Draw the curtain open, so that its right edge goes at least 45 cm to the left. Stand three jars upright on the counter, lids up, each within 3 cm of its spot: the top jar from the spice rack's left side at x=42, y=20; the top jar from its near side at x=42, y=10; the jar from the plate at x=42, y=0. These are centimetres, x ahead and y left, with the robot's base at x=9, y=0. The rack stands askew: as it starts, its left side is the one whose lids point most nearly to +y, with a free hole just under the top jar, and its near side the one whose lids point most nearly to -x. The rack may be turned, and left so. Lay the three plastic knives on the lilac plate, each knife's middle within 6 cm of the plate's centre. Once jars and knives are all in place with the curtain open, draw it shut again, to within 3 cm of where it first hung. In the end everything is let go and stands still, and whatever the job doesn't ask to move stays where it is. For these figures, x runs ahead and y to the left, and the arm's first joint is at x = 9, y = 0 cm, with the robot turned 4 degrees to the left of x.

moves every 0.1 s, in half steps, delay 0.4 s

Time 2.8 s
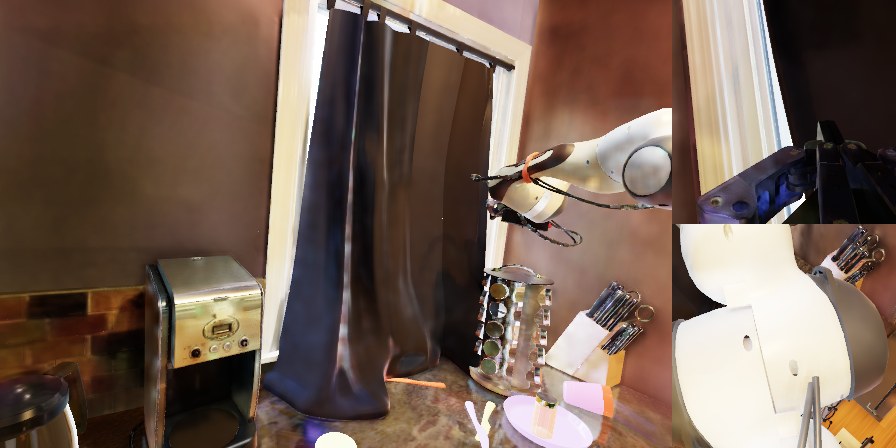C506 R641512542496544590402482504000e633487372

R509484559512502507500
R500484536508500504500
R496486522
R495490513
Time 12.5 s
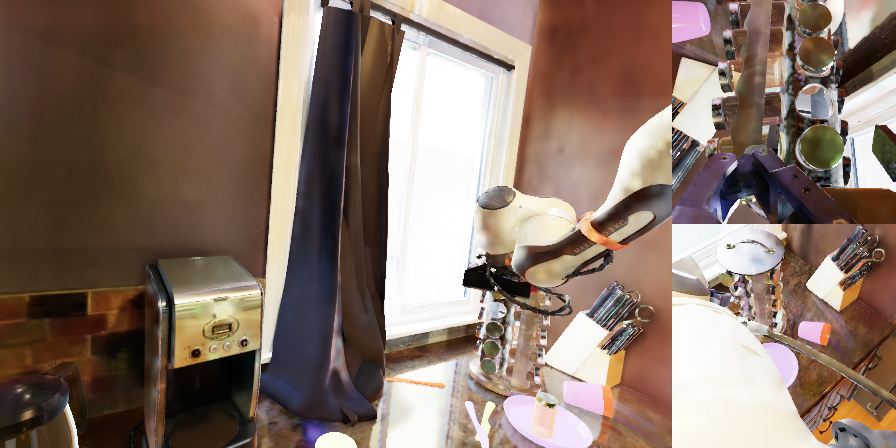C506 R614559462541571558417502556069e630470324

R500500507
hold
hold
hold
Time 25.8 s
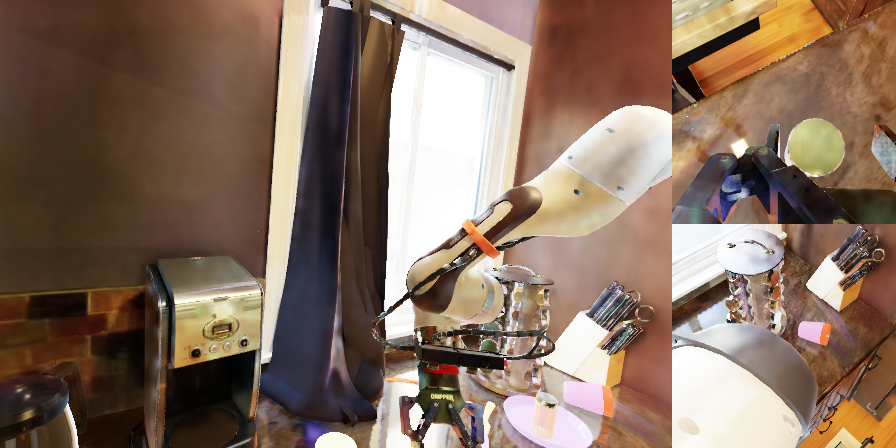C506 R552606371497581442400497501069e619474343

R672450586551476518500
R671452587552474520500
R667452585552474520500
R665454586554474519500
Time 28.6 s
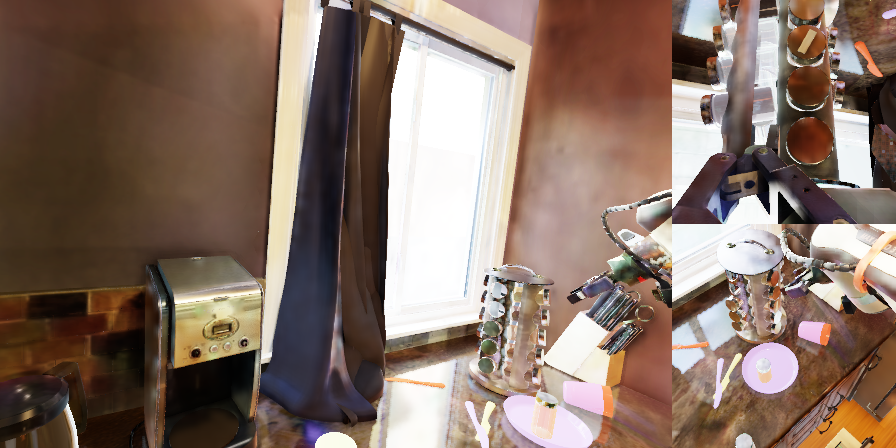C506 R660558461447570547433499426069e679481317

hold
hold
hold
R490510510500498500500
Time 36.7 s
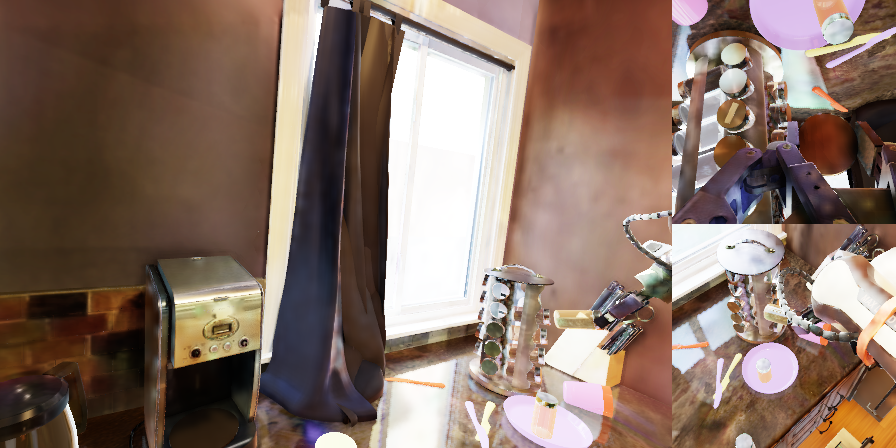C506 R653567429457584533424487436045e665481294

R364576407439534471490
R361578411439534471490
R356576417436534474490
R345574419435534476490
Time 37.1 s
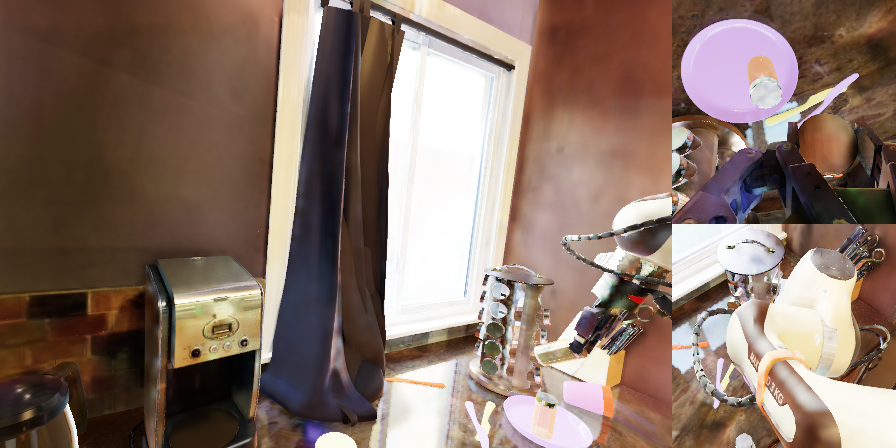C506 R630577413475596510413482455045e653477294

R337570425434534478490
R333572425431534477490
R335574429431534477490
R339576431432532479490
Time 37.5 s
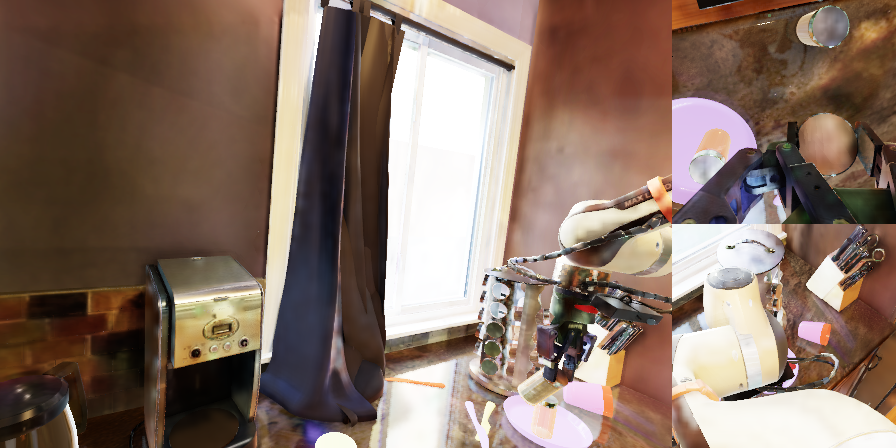C506 R610586399491598485404487475045e646473303

R369588447444526482490
R397598459455522487490
R434598475467516494490
R460594484477512499490
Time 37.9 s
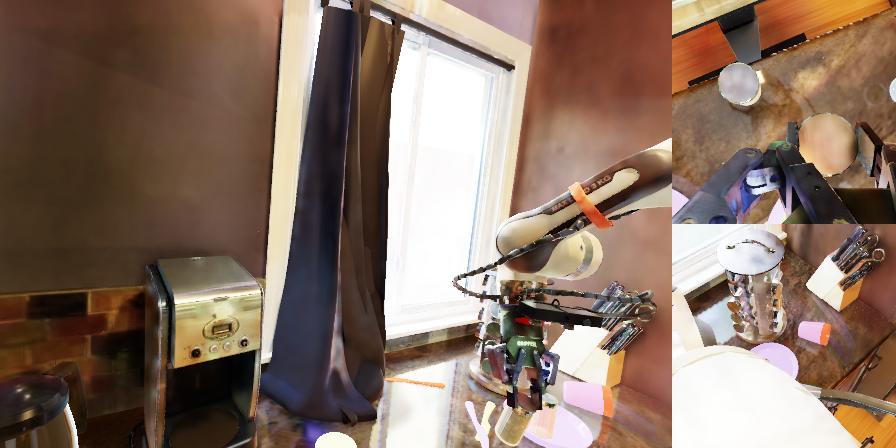C506 R588593387498591459400495493045e636470323

R474578494487510502490
R478564496492508503490
R479548495493508505490
R481538494493506505490
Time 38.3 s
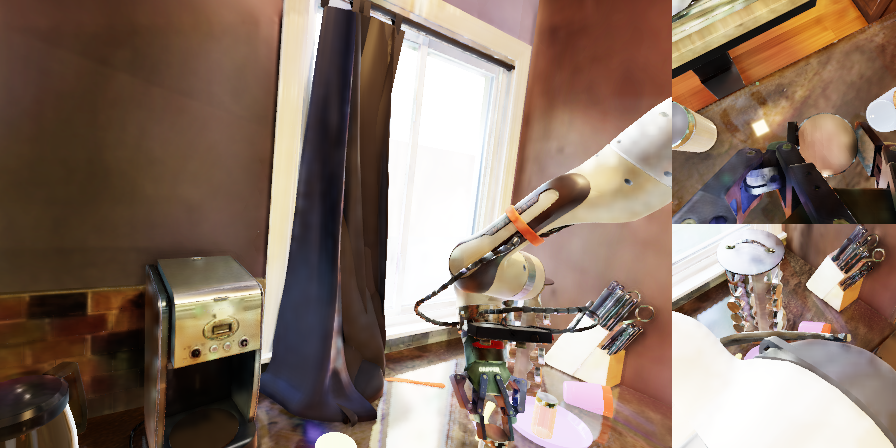C506 R578605382502583444400501499045e627472340

R483530492496506505490
R483526492496506505490
R483524490496506505490
R483522490496506505490
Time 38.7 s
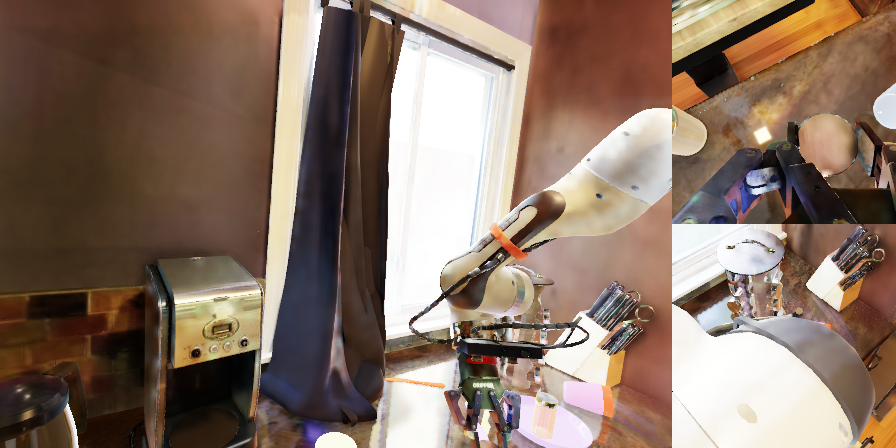C506 R577611383502582443400502500045e623474346

R485522489495506506490
R485522489495506506490
R489520491495504503490
R495516493
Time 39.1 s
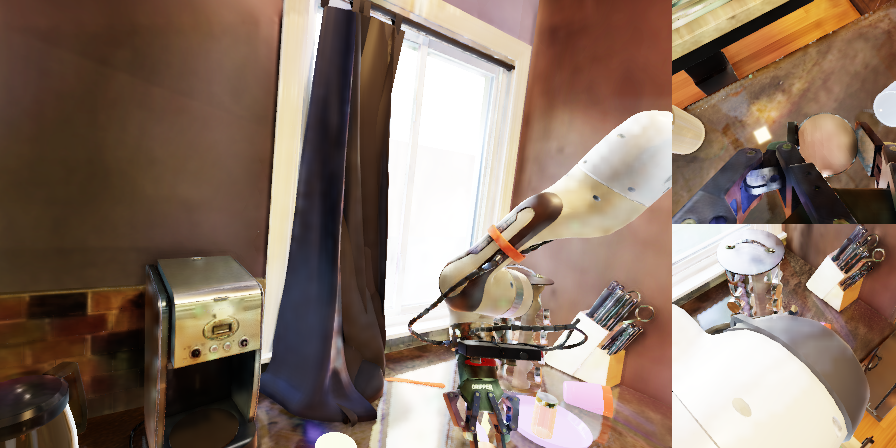C506 R577612383502582443400502500045e623474347

R499510496
hold
R502504499
R502504499
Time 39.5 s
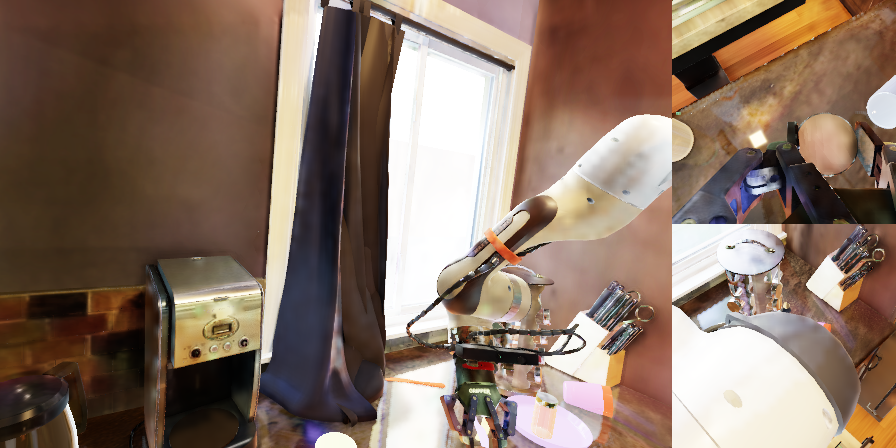C506 R575614382499581442400501503045e622475348

R502504499
R502504499
R502504499
R502504499
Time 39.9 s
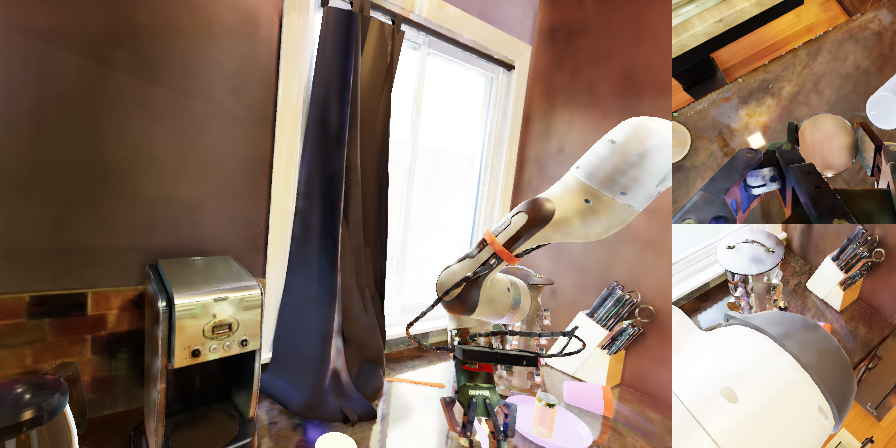C506 R575614382499581441400500503045e622475349

R502504499
R502504499
hold
R502504499500500500524
R502504499500500500524
R502504499500500500524
R502500499500500500517
R500494500500500500508
R498490501
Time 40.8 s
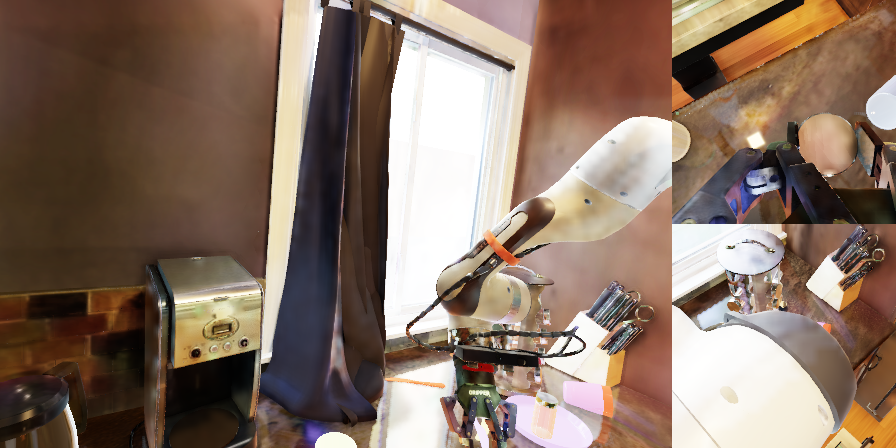C506 R575614382499581441400500503052e622475349

R498490501
R498490501
R498490501
R498490501
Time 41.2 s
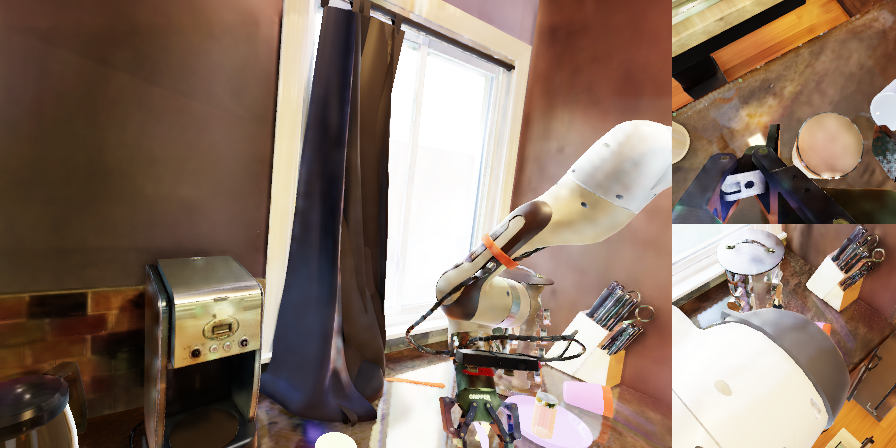C506 R575616382499581441400500503069e621476350

R498490501
R500492500
R501476497
R502460496
R507436500500502500500
R513418505
R536426524509504496500
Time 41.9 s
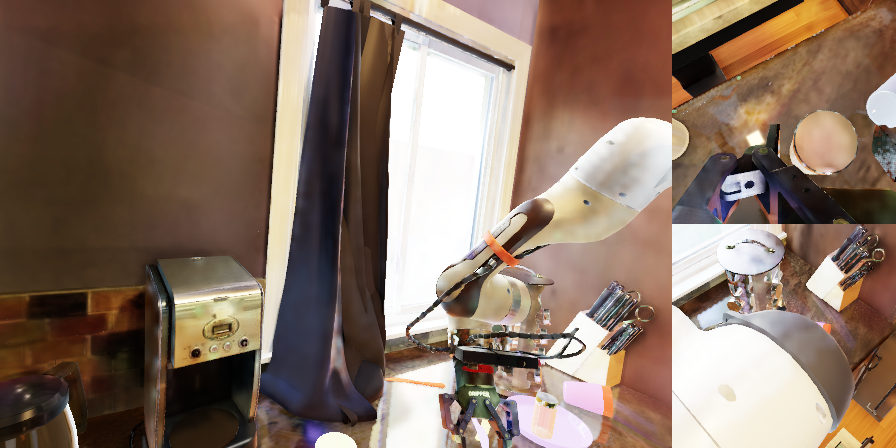C506 R575614382498581442400500502069e622475348

R557442541515506494500
R597468567525508490500
R630488583531510489500
R650502599538512488500
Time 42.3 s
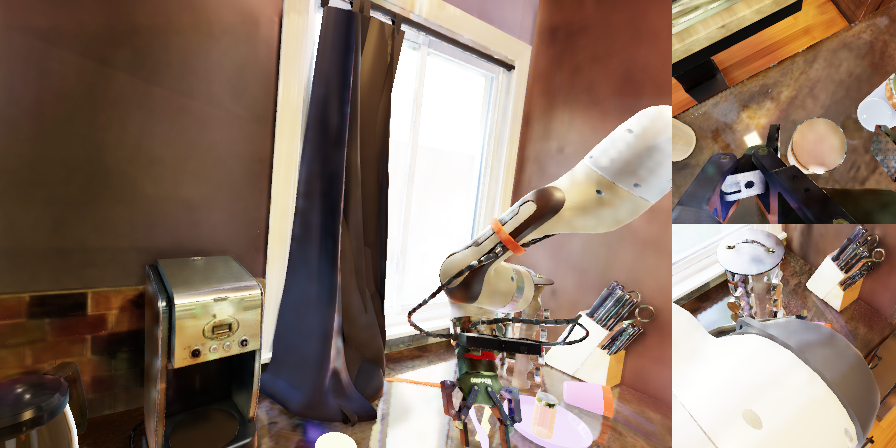C506 R575605383496582443400497503069e625473344

R654508605541512489500
R656510607544510489500
R653510606544508489500
R653510606545508491500
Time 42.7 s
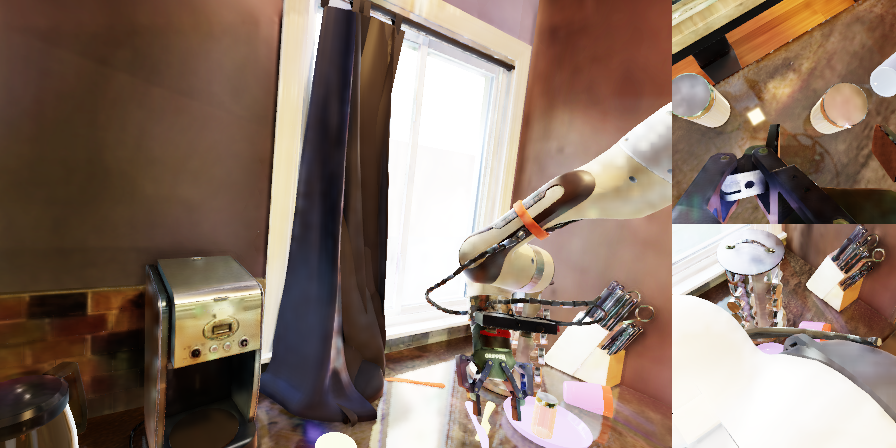C506 R588600396495589454400499508069e631471337

R650508606545506491500
R640508598540506492500
R629506589536504490500
R600508568528502491500
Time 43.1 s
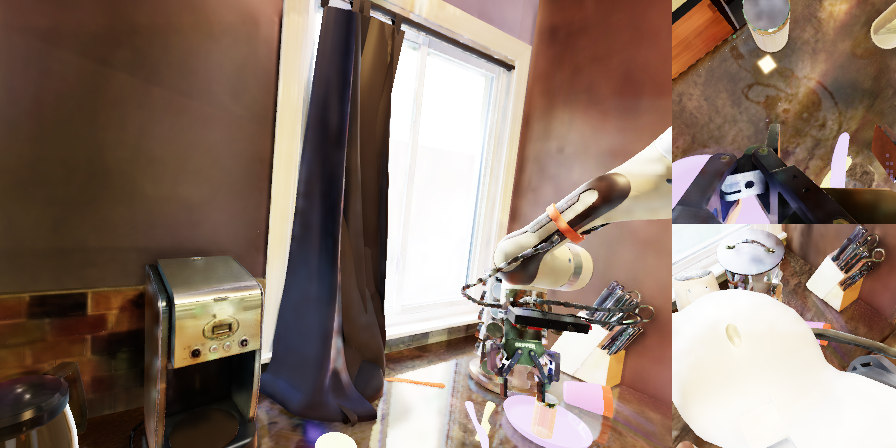C506 R610601413496597475401500516069e637470333

R576508550520500491500
R545510527512496492500
R527512515507496493500
R517514508503494493500
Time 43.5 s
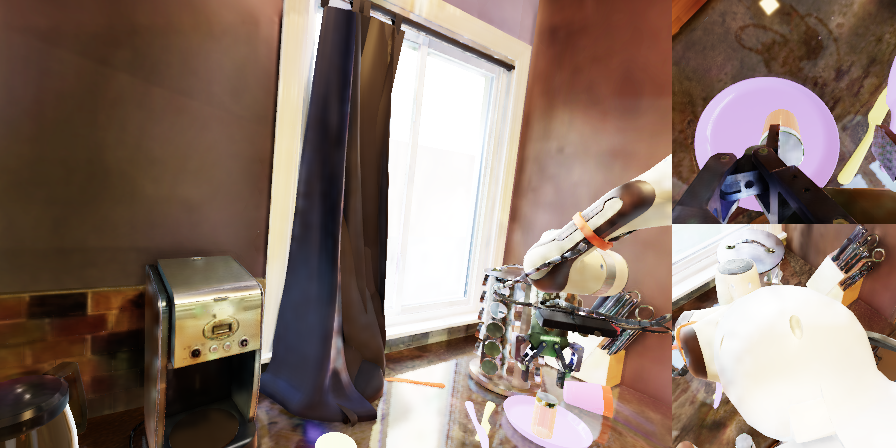C506 R629601428497600494402498522069e639470332

R516514506503494493500
R518514505503494493500
R518514505503494493500
R514512503501496494500
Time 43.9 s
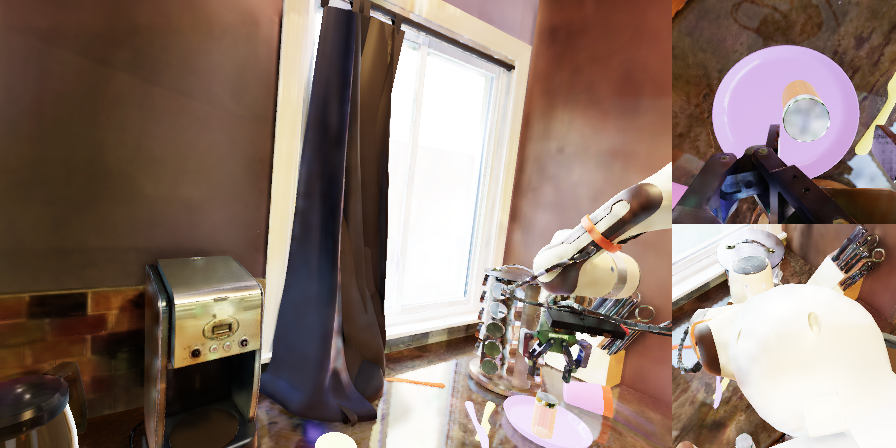C506 R633600431497600499403498523069e640470332

R511510502
R504506502
hold
hold
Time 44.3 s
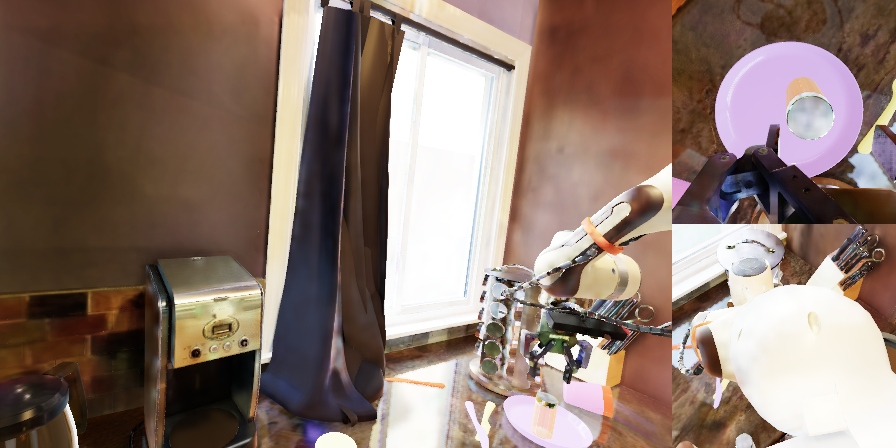C506 R634601431499600500402499521069e640470332

hold
hold
hold
hold
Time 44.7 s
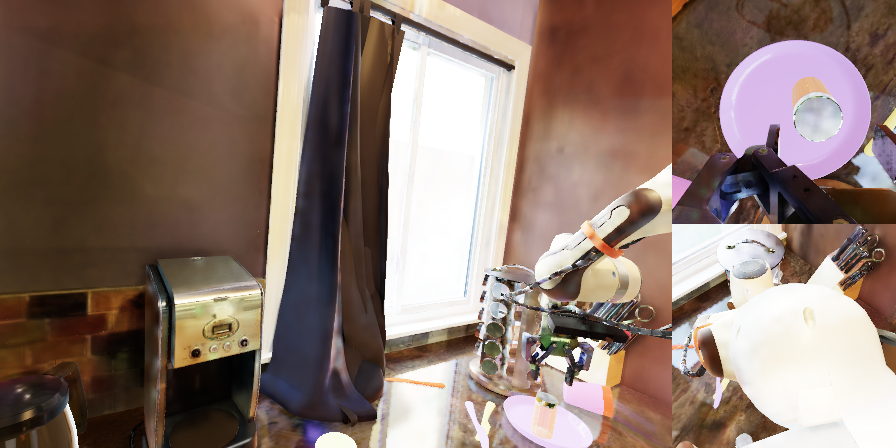C506 R635602431500600500402500520069e640470334

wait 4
R499518503
R499540506
R499570503
R498596501
R498594497
R495580496
R493556497
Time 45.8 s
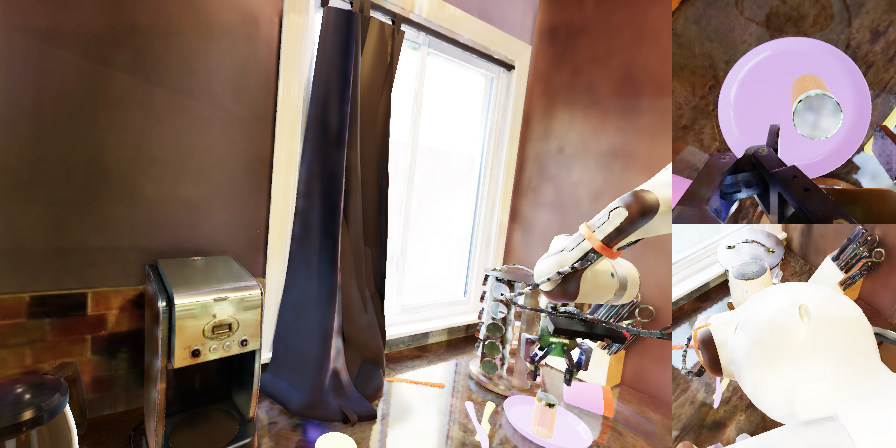C506 R635605432501600501402501520069e639471337

R492536498
R492520498
R490510500
R490506500
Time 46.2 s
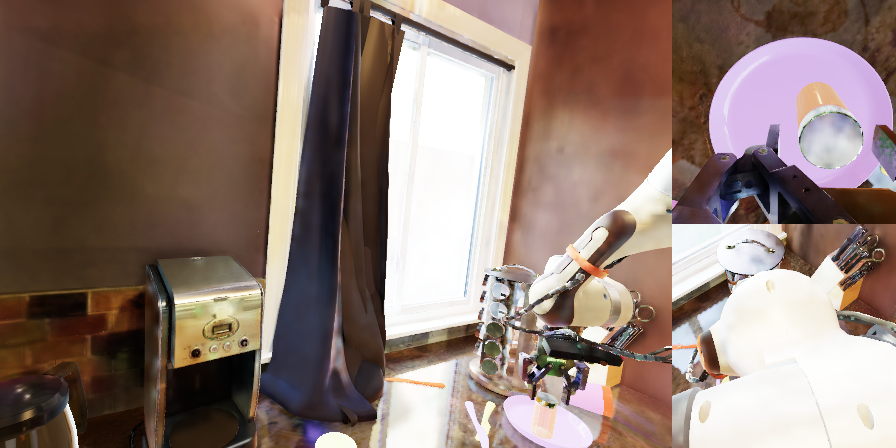C506 R636617432502600500402502520069e637473345

R490504500
R490504500
R490504500
R492504498
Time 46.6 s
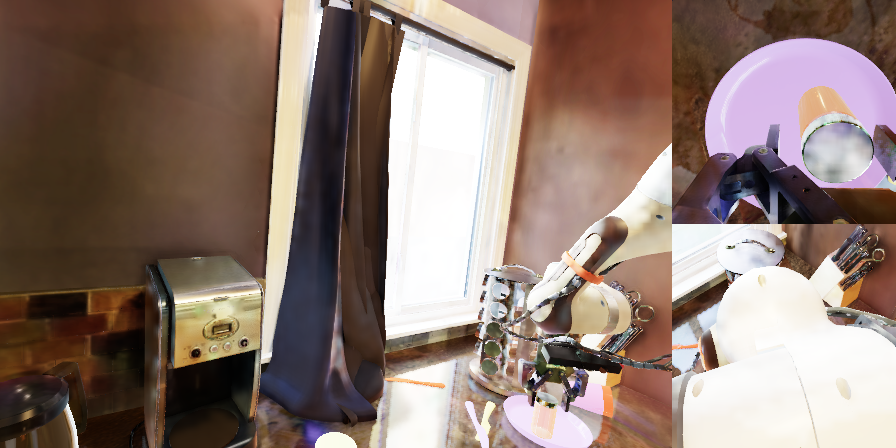C506 R636619432502600500402502520069e636473348

R496504498
hold
hold
hold
hold
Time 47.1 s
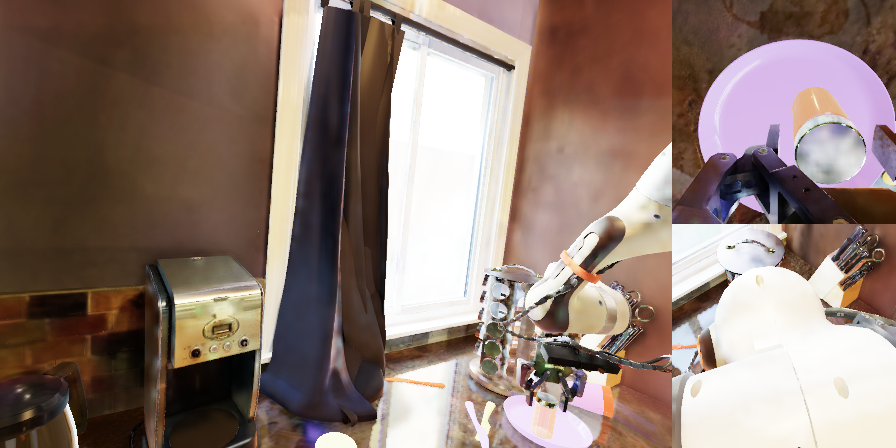C506 R634619432500600500402500520069e636473348

hold
hold
R500500500500500500460
R500500500500500500460
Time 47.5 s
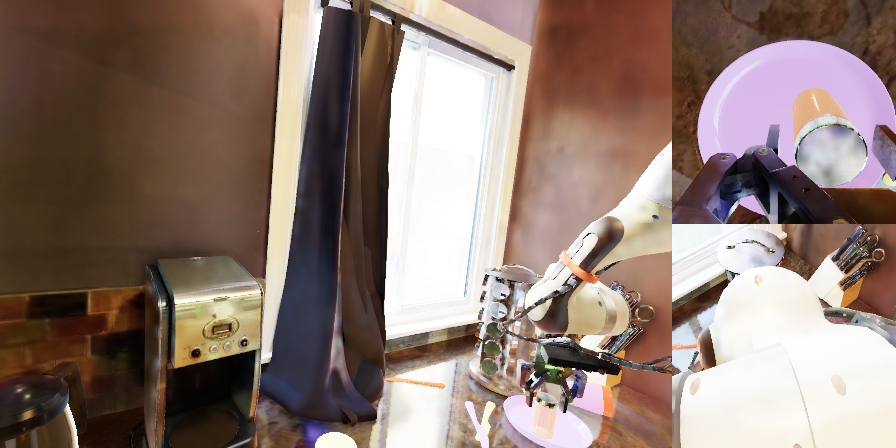C506 R635619432500600500402500520069e636474348

R500500500500500500460
R500500500500500500460
R500500500500500500460
R500500500500500500460
R500500500500500500460
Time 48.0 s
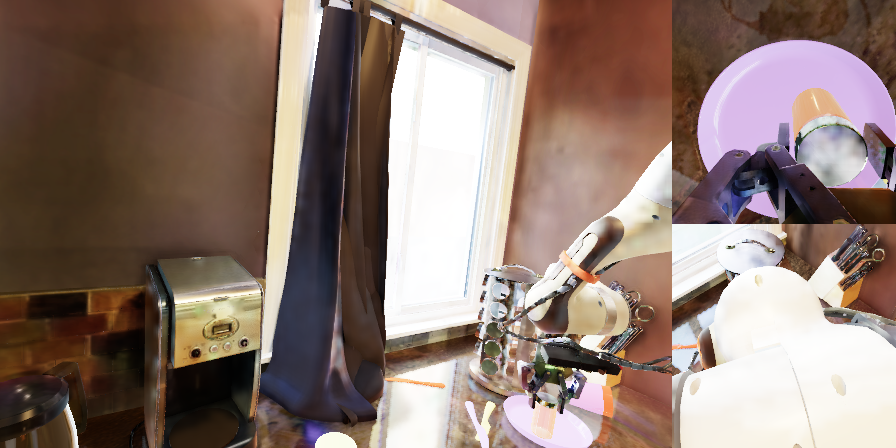C506 R635619432500600500402500520047e636474348

R500500500500500500460
hold
hold
hold
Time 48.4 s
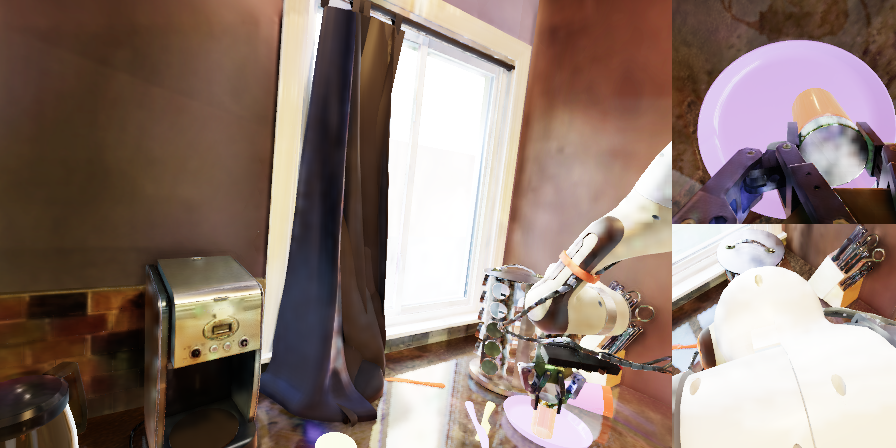C506 R635619432500600500402500520045e636473348

hold
R500476500
R500454500
R500434500
R501420497
R503432493
R506450491
R507468488
R507480488
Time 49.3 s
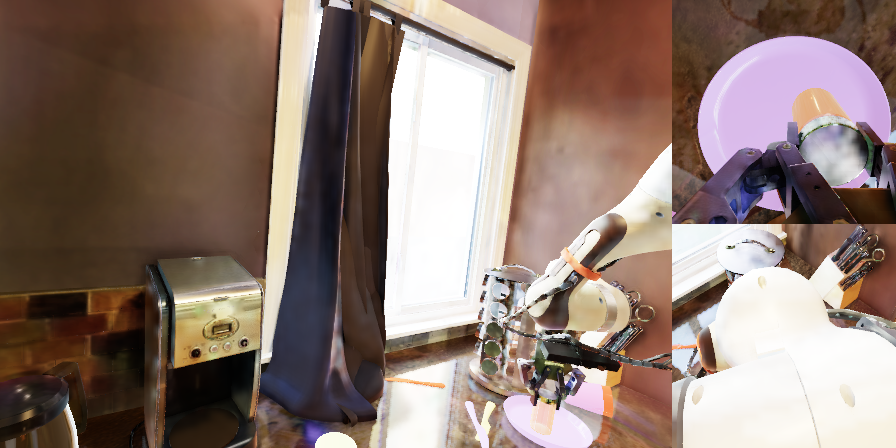C506 R634615433499600501402499520045e636473345

R507486488495500496490
R506486491
R502488496
R500490500
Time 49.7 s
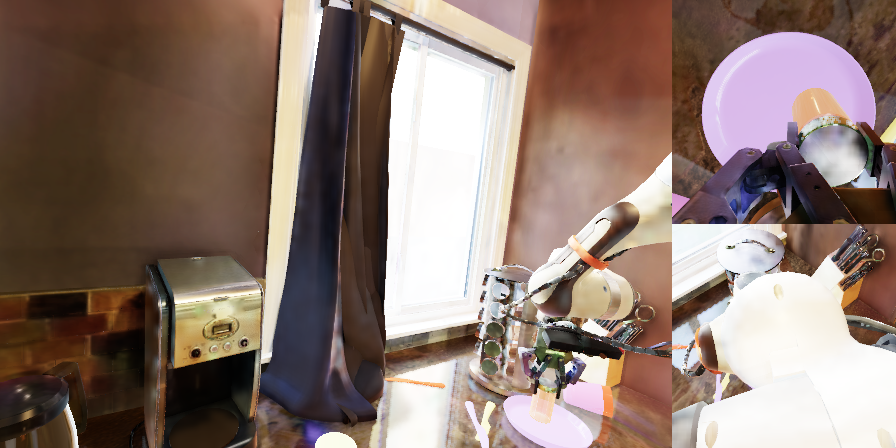C506 R634611433499600501402498519045e638472341

R499496503
hold
hold
hold
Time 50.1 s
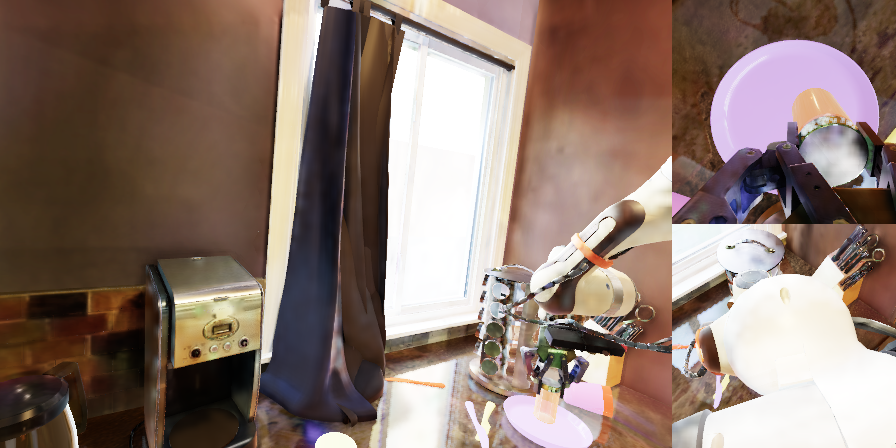C506 R635609432500600500402500520045e638471339

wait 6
R487504487500496500490
R472502473500492500490
R439502440500484500490
R411500408500478500490
R386496379503472501490
R372490362506468501490
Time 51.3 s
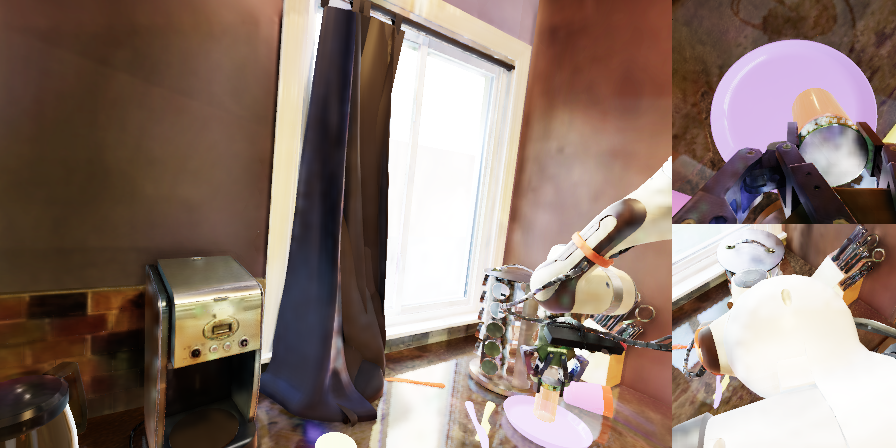C506 R634609432500600499402500519045e638471338

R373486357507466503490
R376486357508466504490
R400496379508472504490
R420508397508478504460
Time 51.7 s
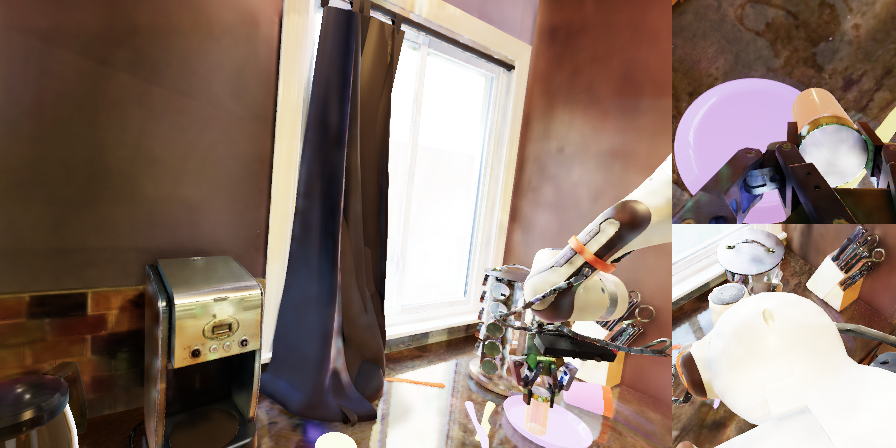C506 R618611419501600496400502505045e638470333

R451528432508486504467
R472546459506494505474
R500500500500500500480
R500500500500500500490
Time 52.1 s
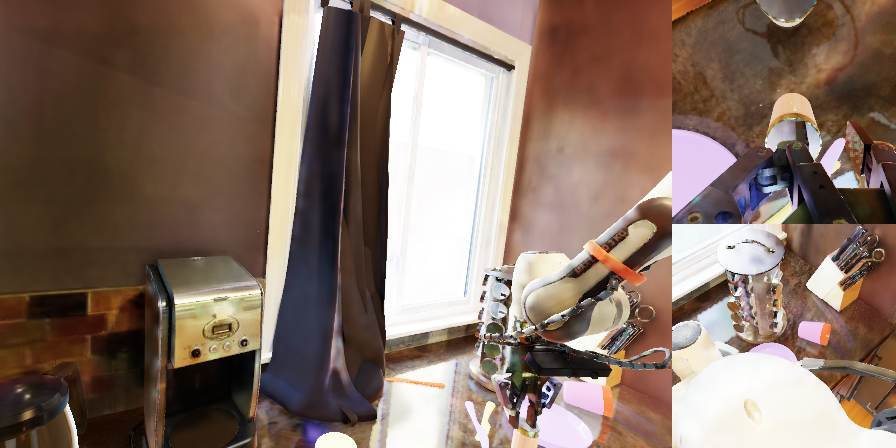C506 R600610401502600497401502488026e640470323

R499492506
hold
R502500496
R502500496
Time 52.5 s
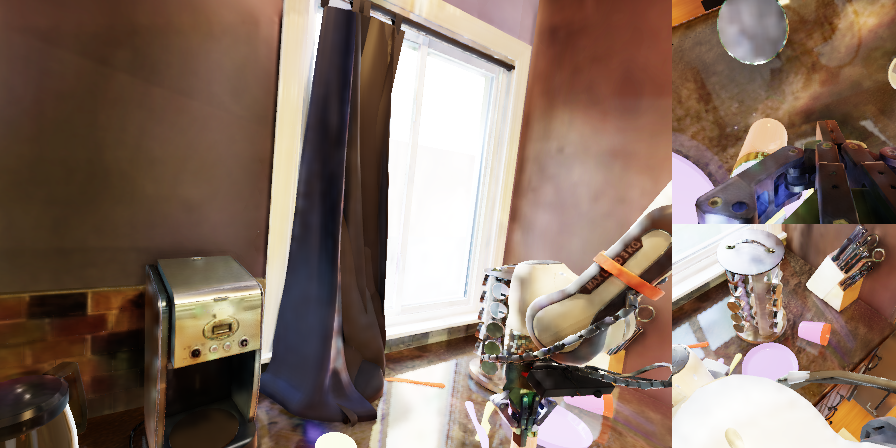C506 R597613397503600498401502485000e640470322

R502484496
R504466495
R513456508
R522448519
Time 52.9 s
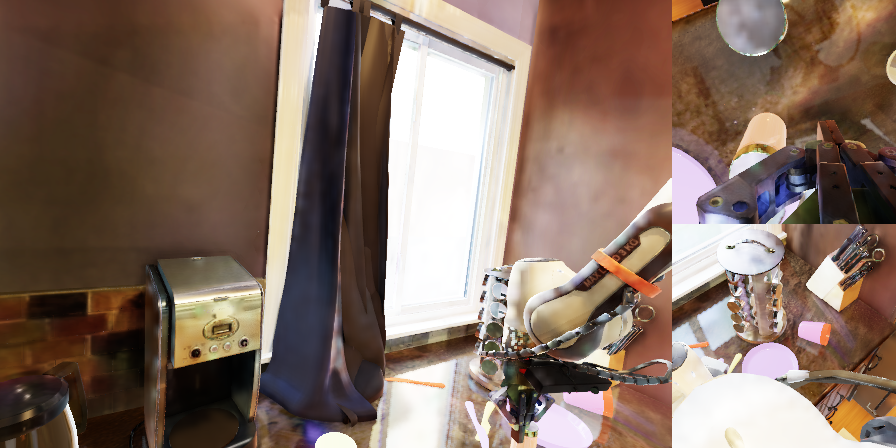C506 R597613397502600498401502485000e640470321

R543460538503500505540
R562472555505500507540
R564486555503498505540
R559494547502498503540
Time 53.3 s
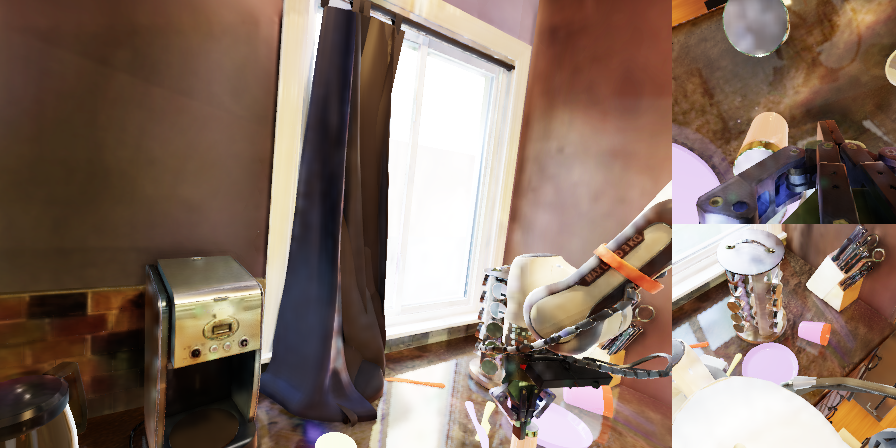C506 R598609398503600498401503485000e641470319

R536498531501496502540
R520500518501496502539
R510502510502494499530
R507504510502494499521
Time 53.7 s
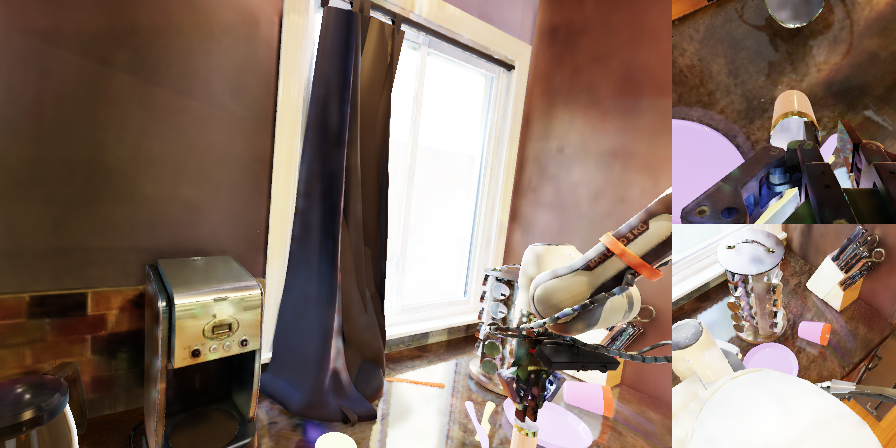C506 R606605405500600499401500488030e643470317

R506504508502494499512
R506504508
R506504508
R503504508
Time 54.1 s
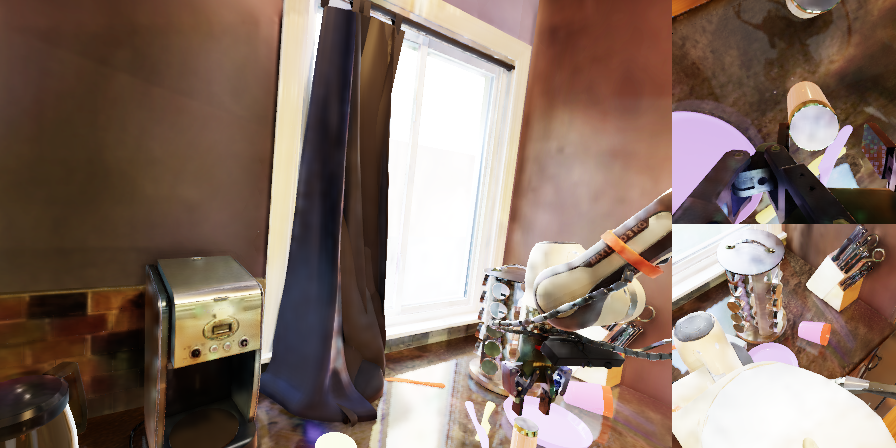C506 R608605406500600499401500487065e643470318

R502502506
R499502506
hold
hold
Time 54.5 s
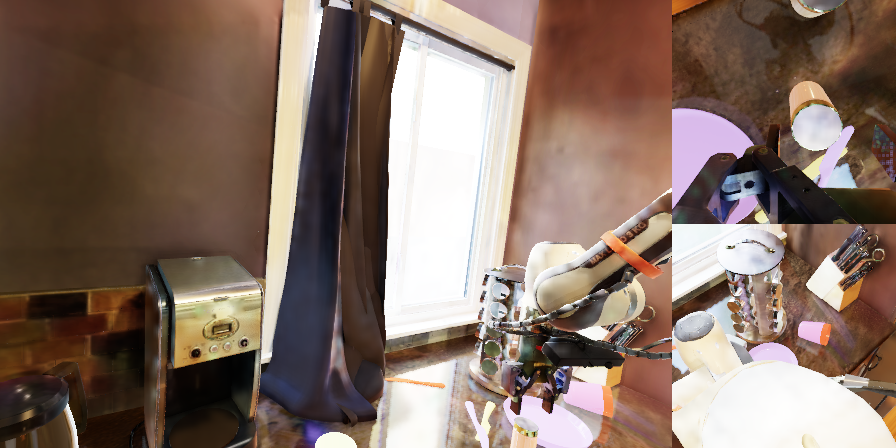C506 R608605407500600499401500485069e643470318

hold
hold
hold
hold
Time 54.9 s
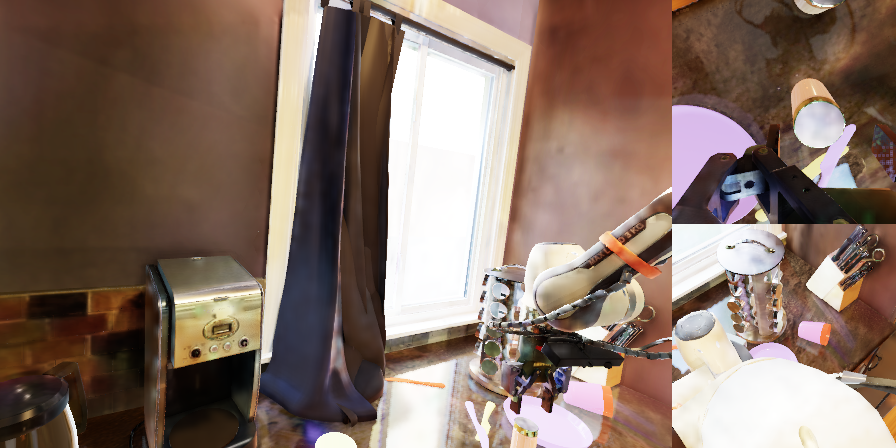C506 R609605407500600500401500485069e643470319

R502518499
R502534499
R502558499
R501574494
R501570494
R500560493
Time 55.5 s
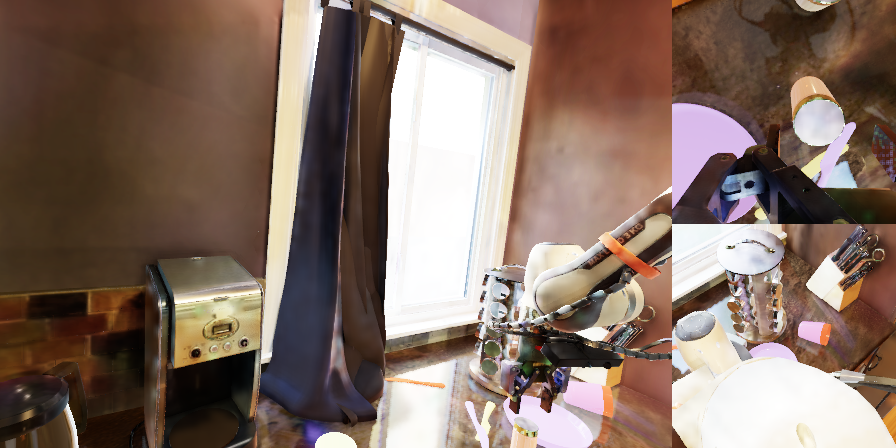C506 R608606408500600501401500485069e642470321

R498542494
R497528495
R497516495
R495506496
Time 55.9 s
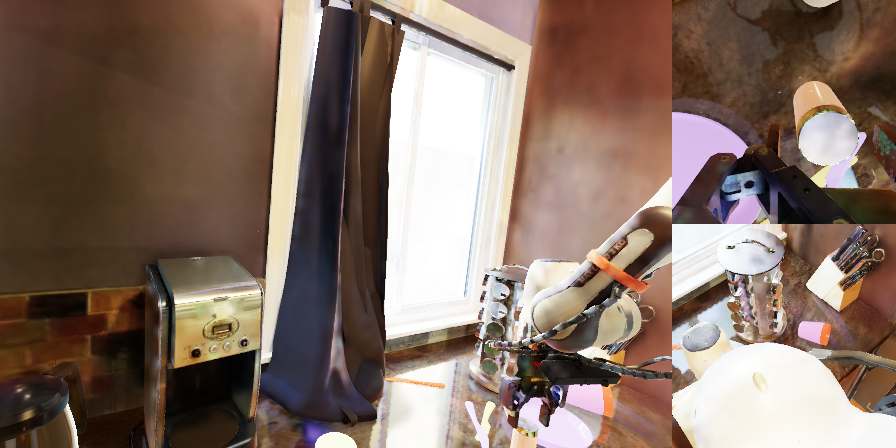C506 R609616408500600501401500485069e639470328

R495502496
R494500495
R494500495
R494500495
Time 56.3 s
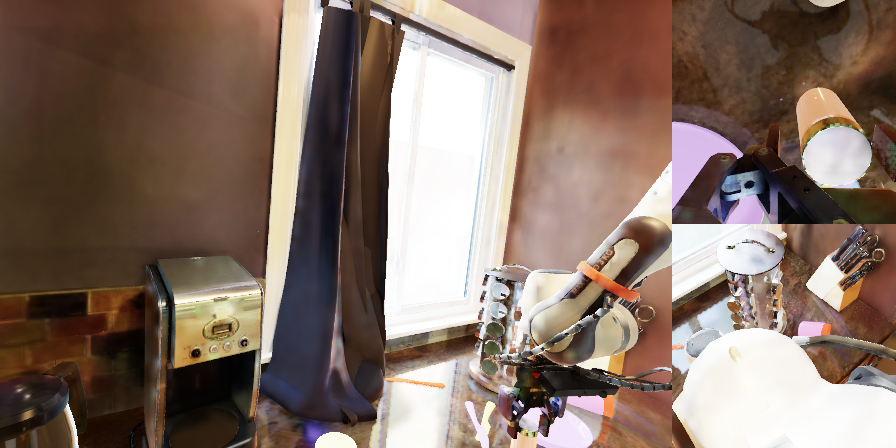C506 R609619408501600500401501485069e636470333

R495500496
R497500495
R498500497
R498500497
R498500497
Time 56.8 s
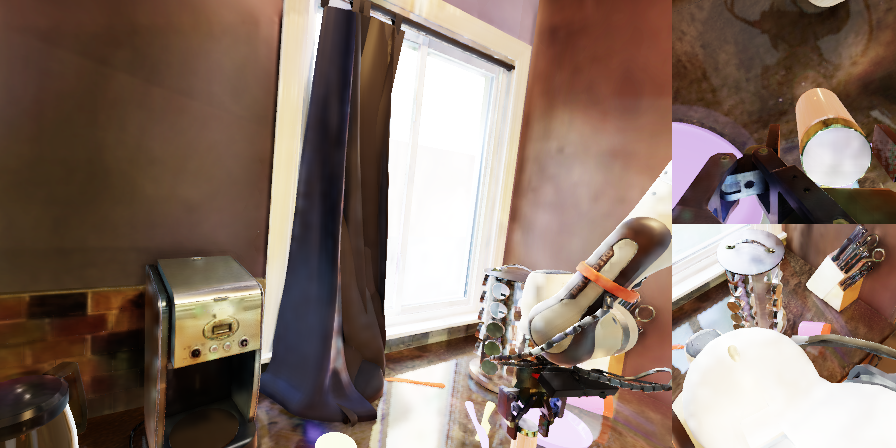C506 R609619408501600500401501484069e636470333

hold
hold
hold
hold
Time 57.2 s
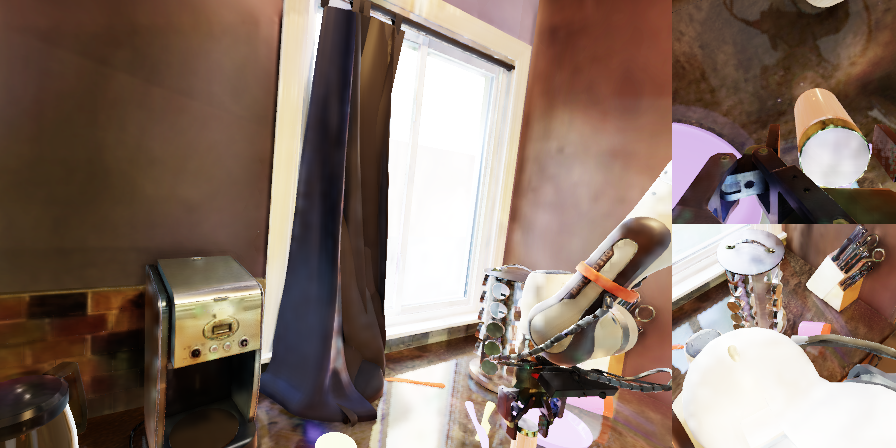C506 R609619408500600500401500485069e636470333

hold
R500498500500500500460
R500498500500500500460
R500498500500500500460
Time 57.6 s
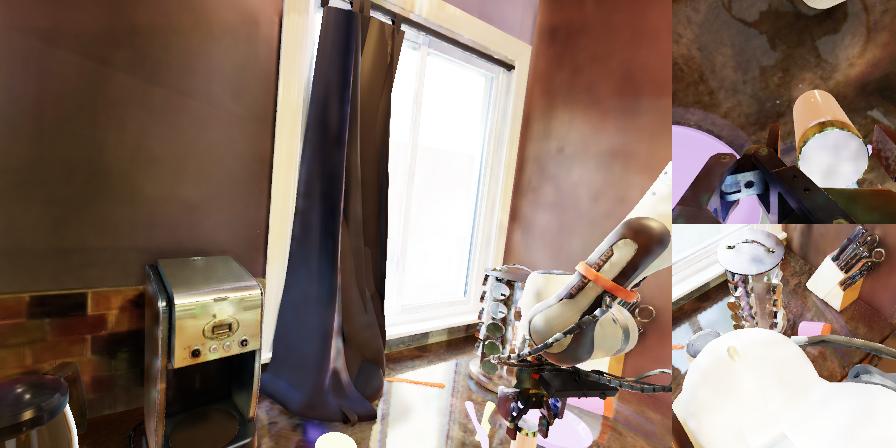C506 R609620407500600500401500485069e636470333

R500498500500500500460
R500498500500500500460
R500498500500500500460
R500498500500500500460
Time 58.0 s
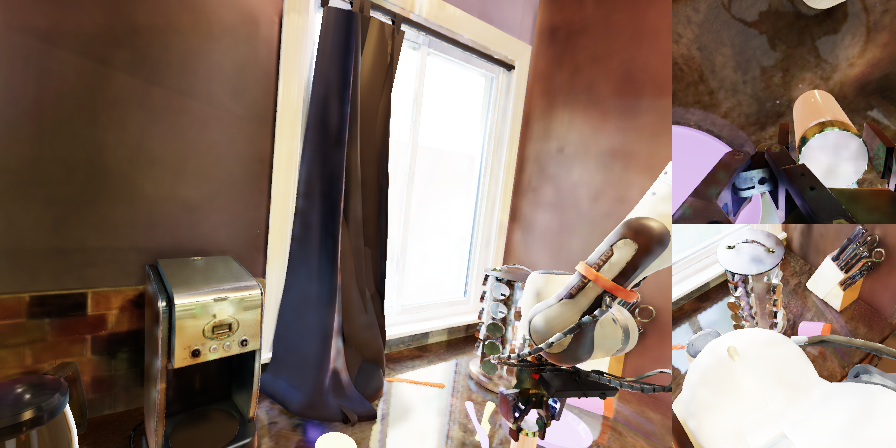C506 R609620407500600500401500485047e636470333

R500498500500500500460
hold
hold
hold
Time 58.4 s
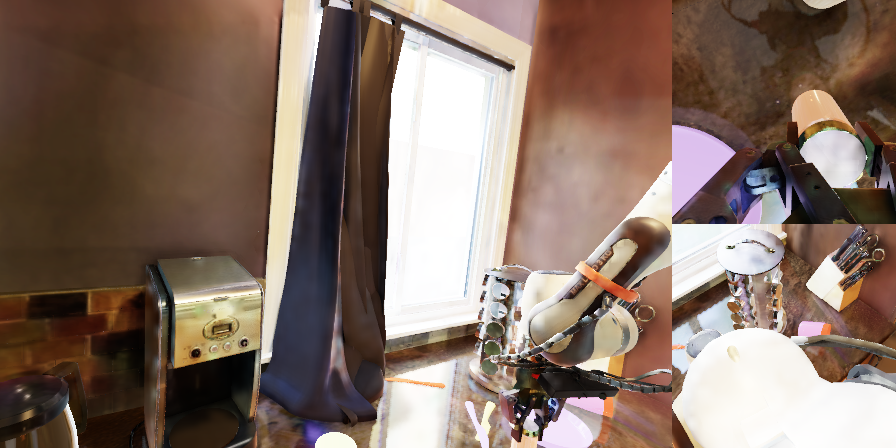C506 R609620407500600500401500485045e637470332

hold
R499482498
R499464498
R487458485
R476456468
R453468442
R436480420
R441502424
R454516437499506498490
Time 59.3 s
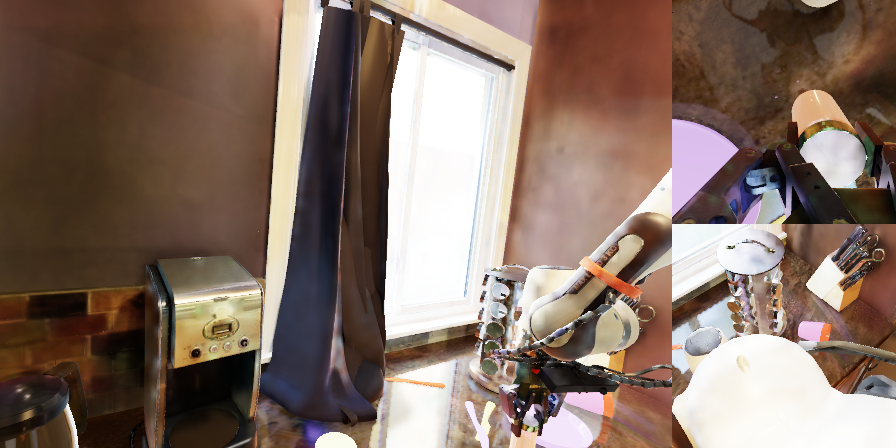C506 R607616407499600501401500484045e638470328

R477526463499506498490
R490530485499506498490
R495528496500506500490
R497528502500506500490
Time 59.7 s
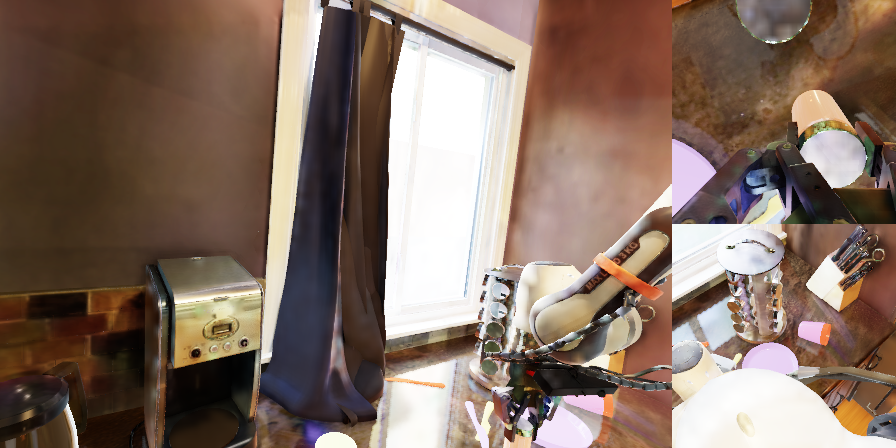C506 R598614397499600500402500483045e640470323

R495522503
R495518503
R495512503
R495510503
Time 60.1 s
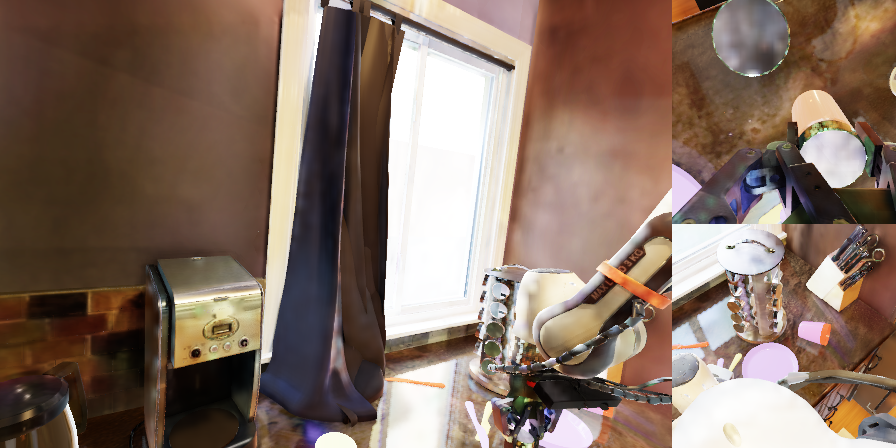C506 R598617395499600500401499483045e639470323

R495508503
R495508503
R495508503
R495508503
